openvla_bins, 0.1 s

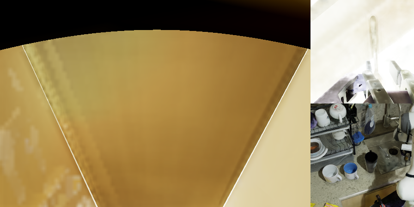R -18 335 1813, 23 81 53, -67 53 -52, 35. Camera 1510, 0 -77 -64

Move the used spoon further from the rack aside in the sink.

128 135 134 128 126 126 101
